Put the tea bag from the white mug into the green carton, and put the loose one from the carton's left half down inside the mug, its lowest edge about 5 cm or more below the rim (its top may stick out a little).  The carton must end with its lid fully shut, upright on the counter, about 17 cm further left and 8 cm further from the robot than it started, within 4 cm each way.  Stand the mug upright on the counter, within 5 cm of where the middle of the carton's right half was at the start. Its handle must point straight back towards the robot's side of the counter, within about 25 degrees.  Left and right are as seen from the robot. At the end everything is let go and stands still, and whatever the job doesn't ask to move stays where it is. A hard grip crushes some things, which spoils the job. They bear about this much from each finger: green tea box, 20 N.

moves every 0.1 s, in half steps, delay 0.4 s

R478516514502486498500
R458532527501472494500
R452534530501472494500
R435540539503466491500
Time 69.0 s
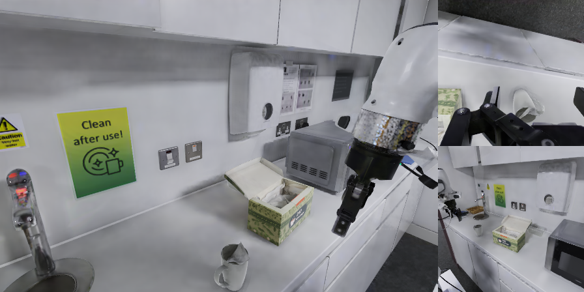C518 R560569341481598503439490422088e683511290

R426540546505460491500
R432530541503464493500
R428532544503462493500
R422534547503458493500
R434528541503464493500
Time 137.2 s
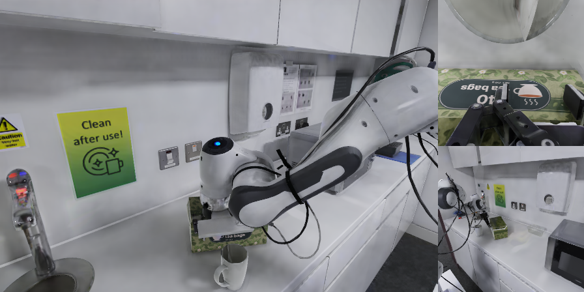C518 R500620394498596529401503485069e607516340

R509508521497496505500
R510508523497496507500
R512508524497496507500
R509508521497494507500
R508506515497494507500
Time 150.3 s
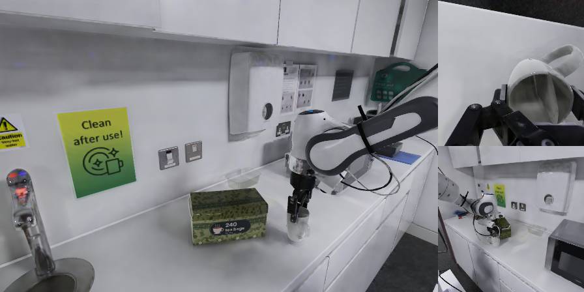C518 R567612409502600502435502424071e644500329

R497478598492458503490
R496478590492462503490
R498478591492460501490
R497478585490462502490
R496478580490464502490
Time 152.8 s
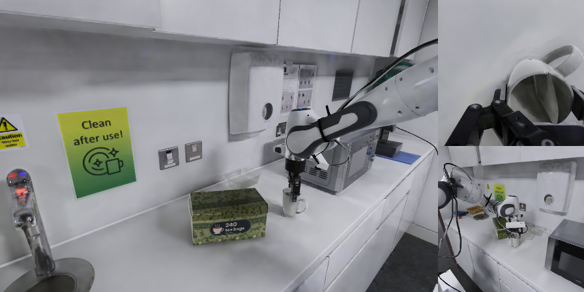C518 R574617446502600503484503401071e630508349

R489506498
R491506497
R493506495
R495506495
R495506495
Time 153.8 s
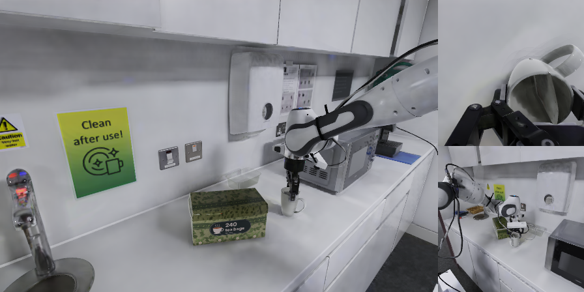C518 R573617448500600501485501401071e630509350

R495506493
R495506493496500499516
R495506493496500499516
R495506493498500498516
R497500496498500500510
R498486500
R501478504
R502478502
R505484495
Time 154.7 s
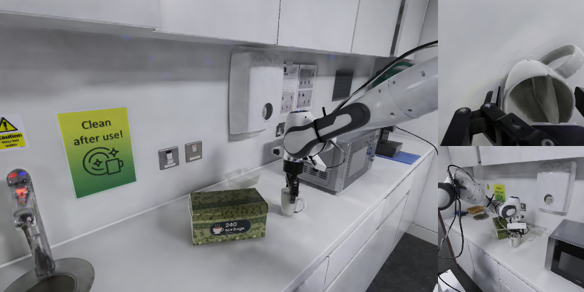C518 R572620447501600499485499401087e629510351

R505490491
R504494489
R505498491
R505466493
R505436493
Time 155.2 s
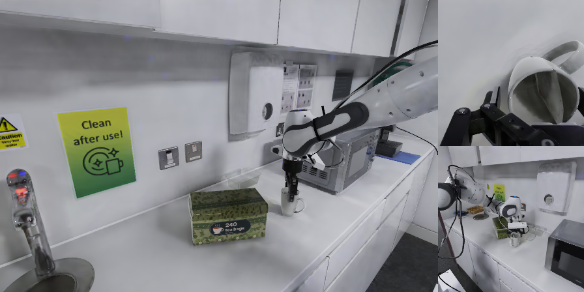C518 R571618448500600500485500401088e629510352

R509406491
R511390490
R518386483
R525392480
R522428486
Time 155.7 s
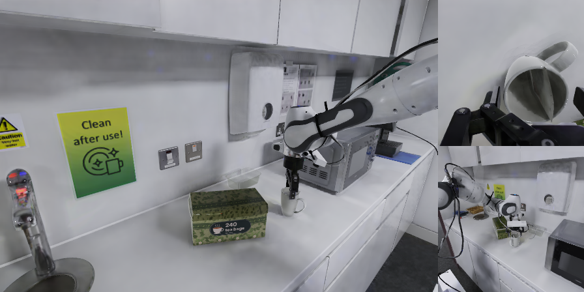C518 R572613447500600499485499401088e631509350

R517462495503500495500
R513490506503500493500
R510508511503500493500
R510512513503500493500
R508512513503500493500
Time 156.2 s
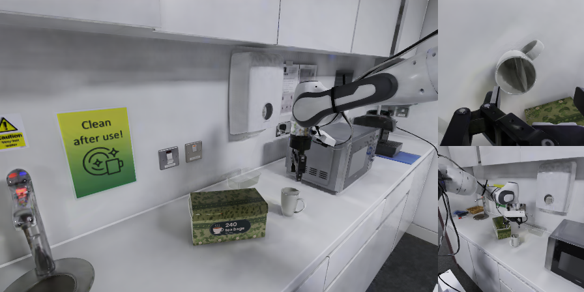C518 R573594443497600498485498401088e636504343

R508512511503500493500
R504510510
R499506508
R497502507
R495498507
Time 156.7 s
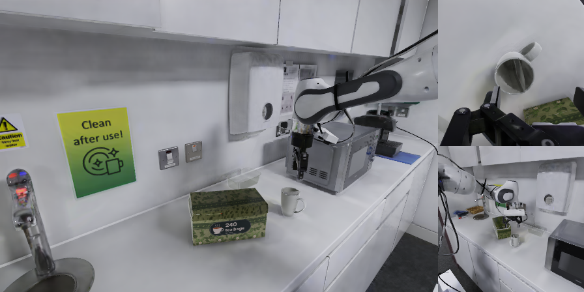C518 R575592442498600498486498401088e637504342

R495496505
R495496505
R495496505
R495498505
R496500503
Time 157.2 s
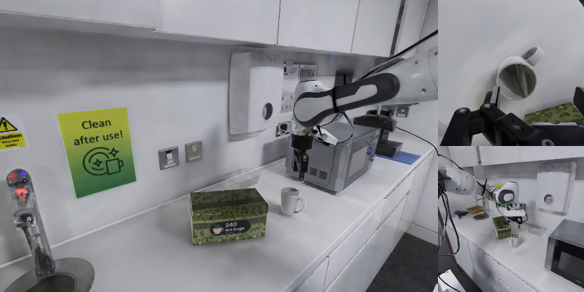C518 R576594442501600499486499401088e637504343

hold
hold
hold
hold
hold
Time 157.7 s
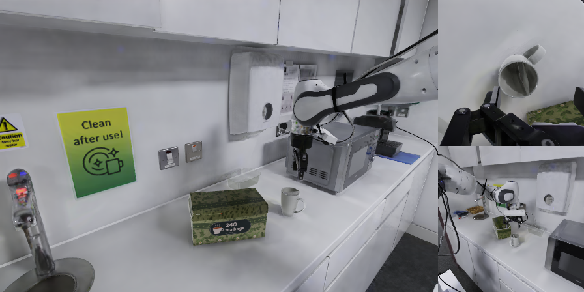C518 R575593443500600499485499401088e637504343

hold
hold
hold
hold
hold
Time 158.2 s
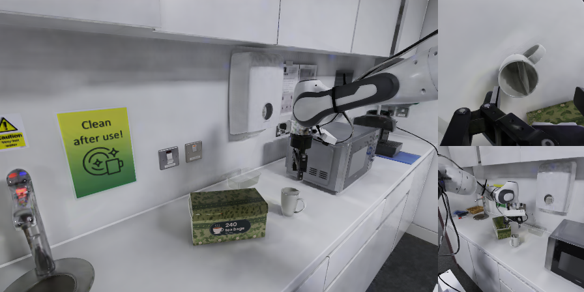C518 R575593443500600499486499401088e637504343

hold
hold
hold
hold
hold
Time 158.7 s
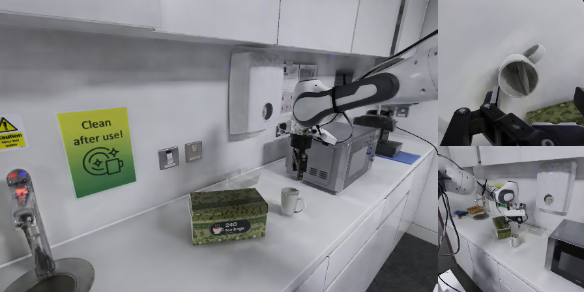C518 R575593443500600499486499401088e637504343

hold
hold
hold
hold
hold
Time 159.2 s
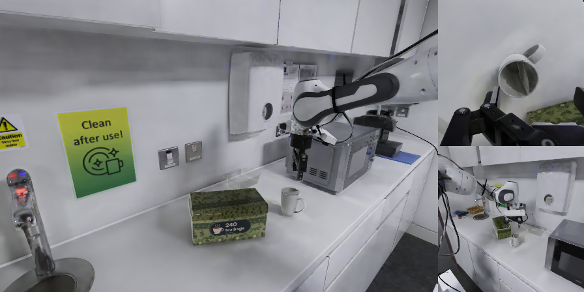C518 R575593443500600499486499401088e637504343

done
